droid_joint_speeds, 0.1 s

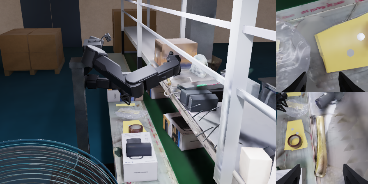R joints -66 51 51 -78 -98 59 76, 471 -230 533, 10 71 -70, 99 -14 0, 58. L joints -20 -22 -9 113 17 1 -65, 257 231 165, 39 -11 -92, -25 -97 1, 43. Camera 50 -1820 1011, 13 93 -34, 99 -14 0

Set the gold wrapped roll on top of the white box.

[0.02, -0.02, 0.00, -0.01, 0.02, -0.01, -0.03, 0.42, 0.00, 0.00, 0.00, 0.00, 0.00, 0.00, 0.00, 0.55]
